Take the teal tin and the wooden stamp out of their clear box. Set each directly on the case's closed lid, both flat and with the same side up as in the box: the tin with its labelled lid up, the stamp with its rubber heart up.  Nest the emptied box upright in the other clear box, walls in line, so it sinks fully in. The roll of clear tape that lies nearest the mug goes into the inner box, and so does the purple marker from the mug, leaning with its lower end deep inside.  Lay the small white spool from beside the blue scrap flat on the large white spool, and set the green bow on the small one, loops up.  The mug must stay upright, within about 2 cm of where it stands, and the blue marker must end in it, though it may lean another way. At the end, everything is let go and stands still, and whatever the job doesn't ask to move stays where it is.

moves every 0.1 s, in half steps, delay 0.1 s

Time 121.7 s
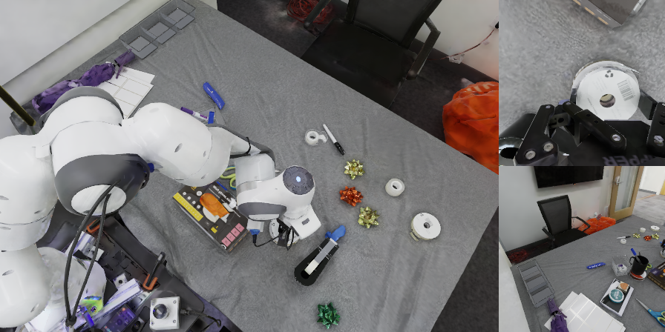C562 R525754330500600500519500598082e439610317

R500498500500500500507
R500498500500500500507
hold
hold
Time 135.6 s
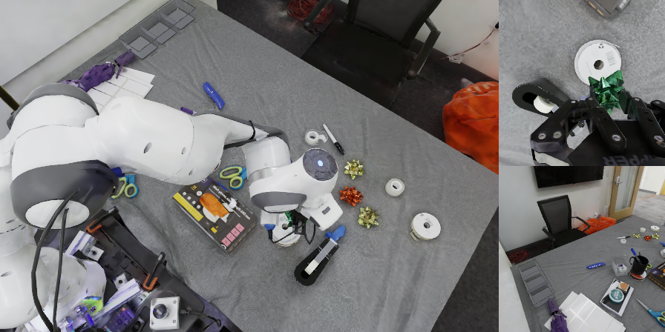C562 R531731329499600501510499599036e433601310

R506534500
R507530498
R509528498
R509528498
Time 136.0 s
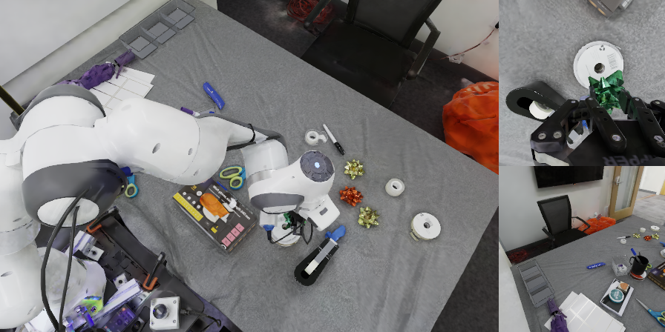C562 R531736330499600501510500600036e435603311

R509528498
R508528500
R508522500
R508516500
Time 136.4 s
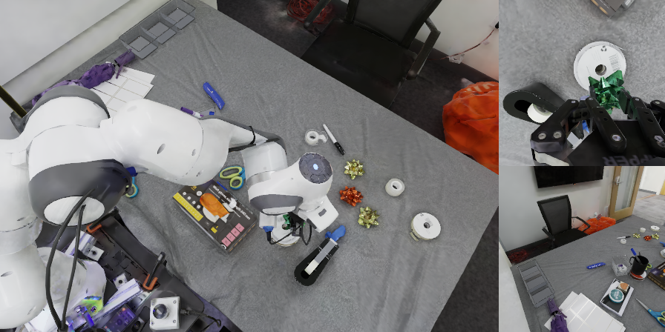C562 R530738330499600500510500600036e436604312

R509512498
R511508499
R509508498
R508506500
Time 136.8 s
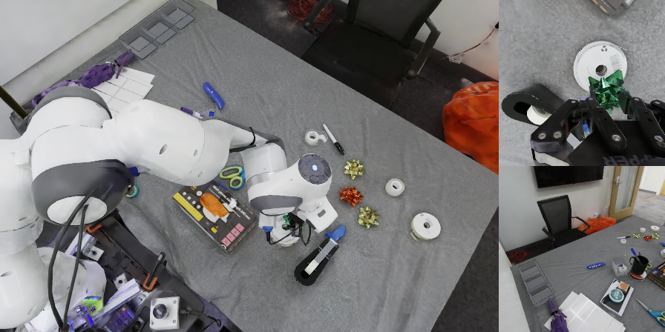C562 R531740329500600500511500599036e436605312

R508504500
R506502502
R506500502
hold
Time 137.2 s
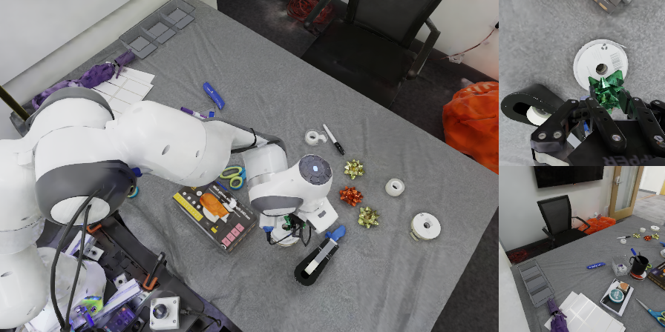C562 R531740329500600500512500599036e437606312

hold
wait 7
R482504499
R469508500500498500490
R458512501
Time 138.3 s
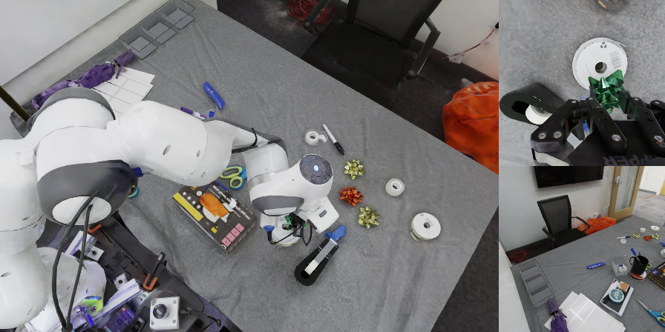C562 R532741330500600500512500599036e437606312

R456510501
R465510499
R471508499
R478506498
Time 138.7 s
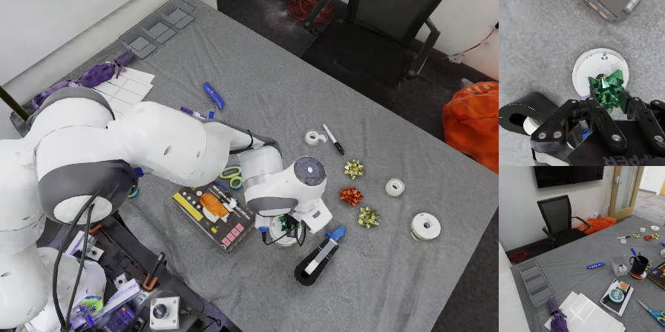C562 R528744330498600499511501599036e437606313

R482506499
R484508500
R488510499
R490508499
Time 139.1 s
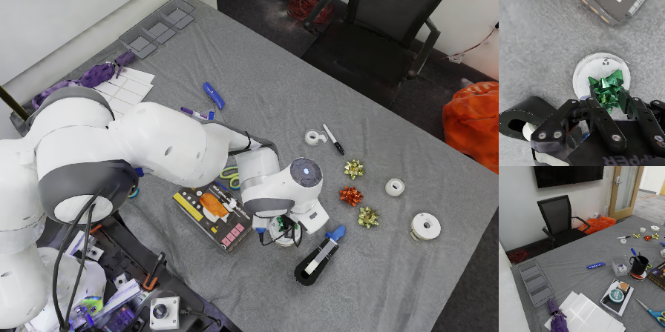C562 R526745330499600499511501599035e437606313

R492506500
R494504500
R494502498
R494500498
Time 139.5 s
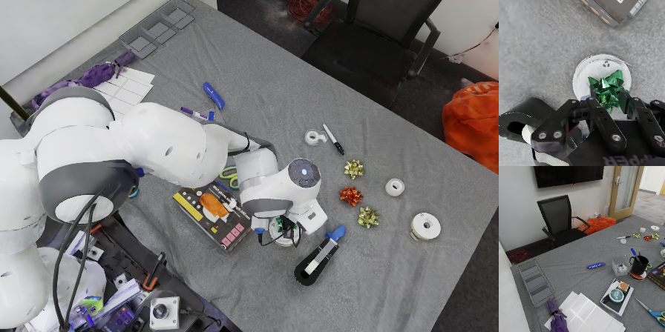C562 R526746330499600499511501599035e437606313

R494498500
R496496501
R496494501
R496494499
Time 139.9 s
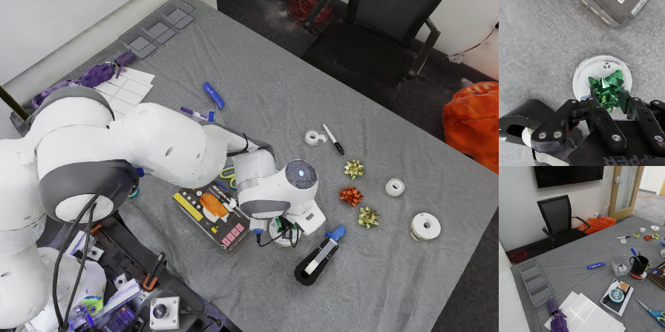C562 R525747330500600500512500599035e437606313

R496494499
R497494497
R499494498
R499496498
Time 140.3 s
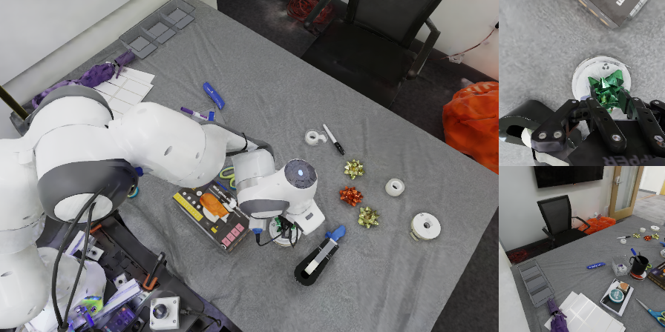C562 R525747330500600500512500599035e437606313

hold
hold
hold
hold
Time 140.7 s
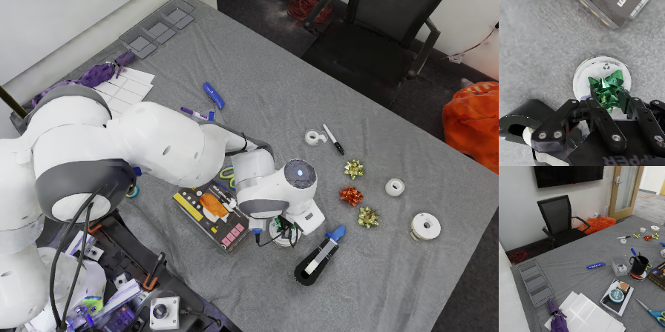C562 R525746330500600500511500599035e436605313

hold
R502500501499498502540
R502500501499498502540
R502500501499500502540
R502500501499500502540
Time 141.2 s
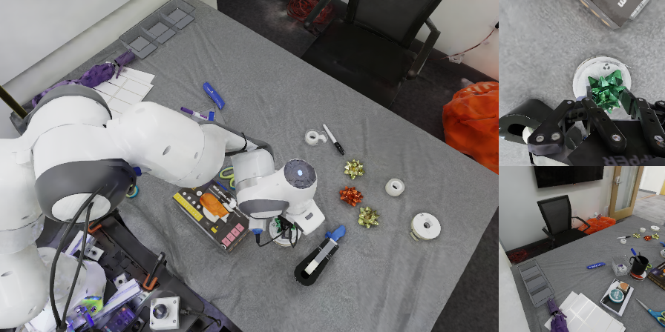C562 R525746330500600500511500599049e436605313

R502500501499500502533
R502500501499500502523
R502500501499500502514
hold
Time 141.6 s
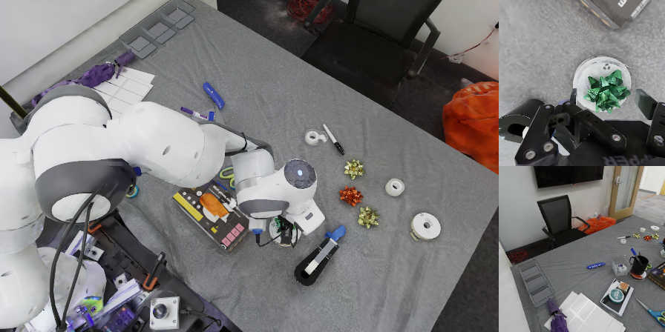C562 R525746330500600500511500599084e436605313

hold
hold
hold
hold
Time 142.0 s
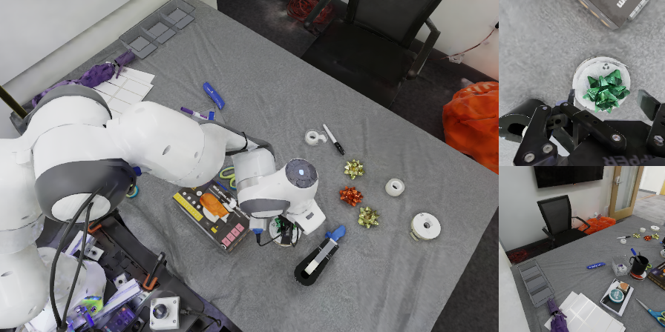C562 R525746330500600500511500599086e436605313

R501504498
R501504498
R501504498
R501482498
R501460498
R501436498
R498416499
R488392499
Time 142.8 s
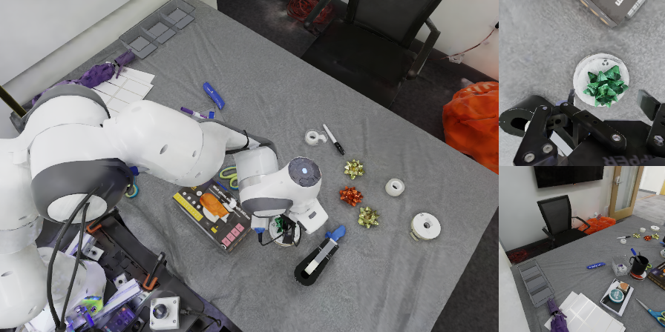C562 R526742330499600500511500599086e435604312

R480374497
R443374487
R407382477
R384408471
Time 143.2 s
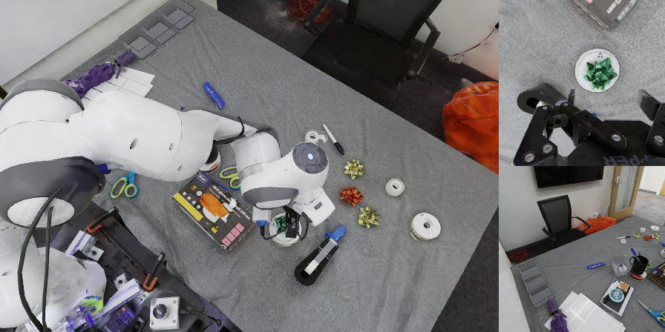C562 R525726329499600500510500600086e428597308

R373430470
R373446470
R402464478
R410468480
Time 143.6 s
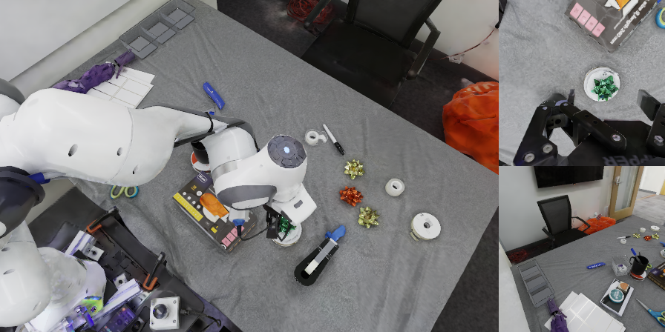C562 R512716326498600499510501600086e415588301

R420468483
R424470484
R429470485
R439472488
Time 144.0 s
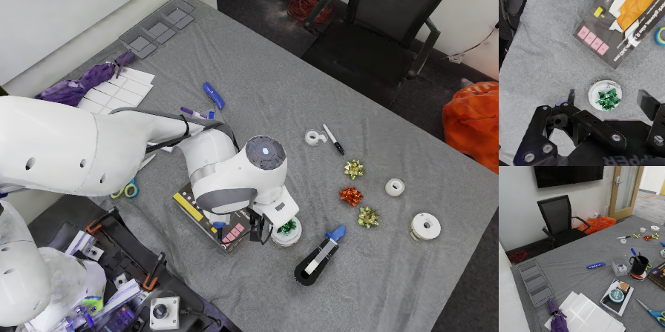C562 R502713323498600499510501600086e407584295

R447476490
R453480491
R458482493
R462484494
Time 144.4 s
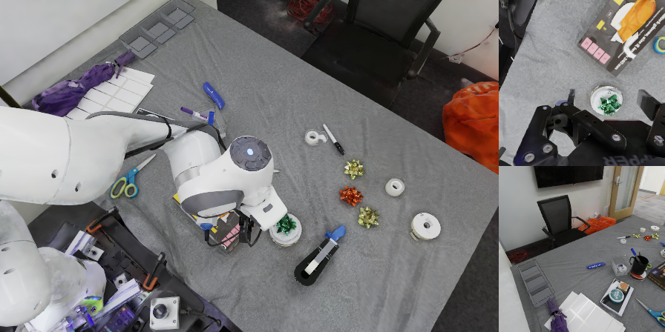C562 R497710321498600499510501600086e402582291

R465484493
R467484493
R469486494
R474488495
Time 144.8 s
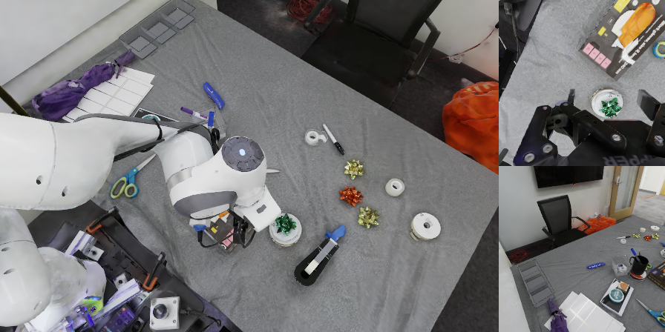C562 R494709321498600500510501600086e399581288

R480490497
R484492498
R486492498
R486494498
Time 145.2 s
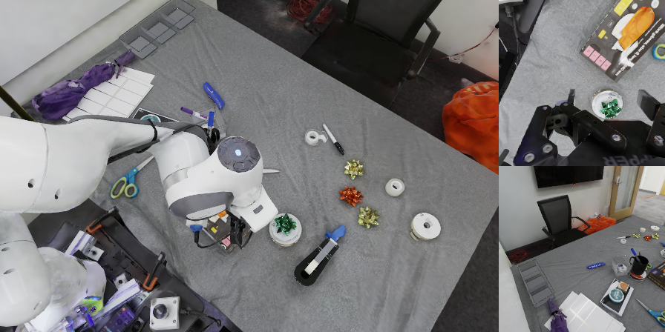C562 R492708320498600500510500600086e397581287

R486494498
R487494501
R491494502
R497496503
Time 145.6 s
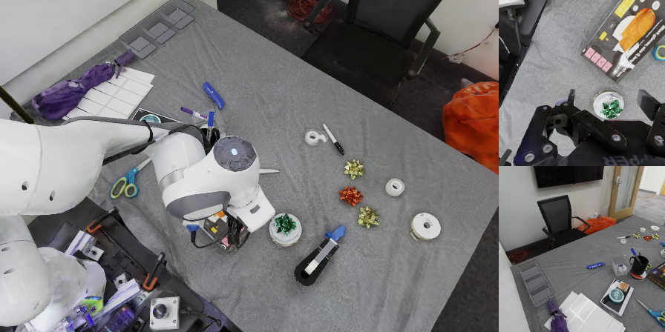C562 R491708320499600499511501599086e396580286

hold
R504502501
R504504501
R504504499
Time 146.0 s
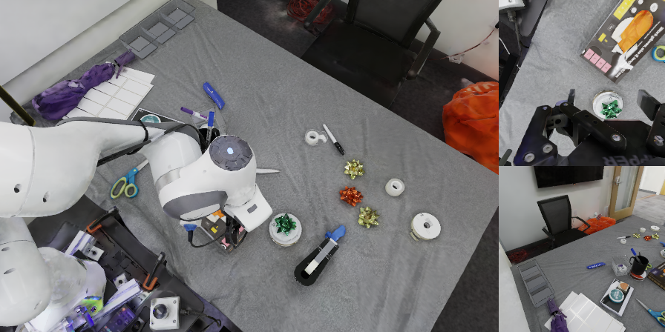C562 R490707320499600500511500599086e395580285

R506504500
R506504500
R506504500
R506504500
R506504500
R504504499
R504504499
R502504499
R502502501
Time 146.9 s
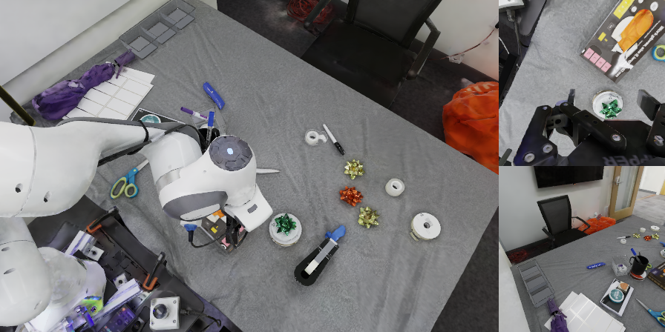C562 R491707320500600500511500599086e395580285

hold
hold
hold
hold
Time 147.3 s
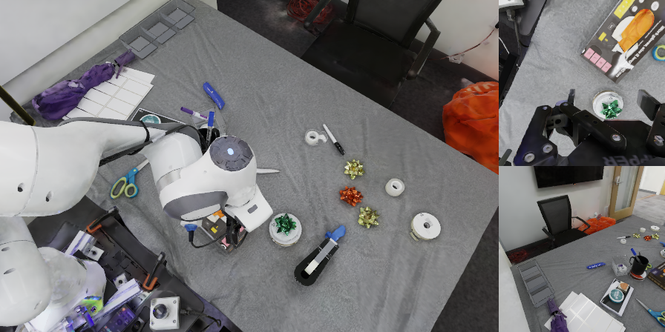C562 R491708320500600499511501599086e395580286

hold
hold
hold
hold
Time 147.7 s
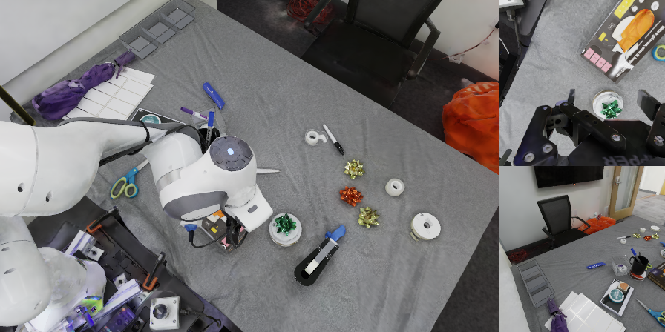C562 R491708320500600499511501599086e395580286

hold
hold
hold
hold
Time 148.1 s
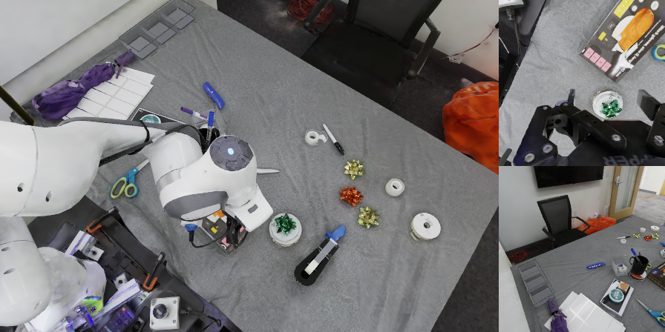C562 R491708320500600500511501599086e395580286

hold
hold
hold
hold
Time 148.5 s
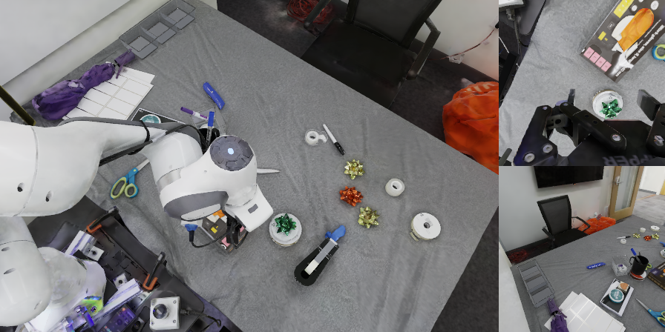C562 R491707320500600500511500599086e395580286

done
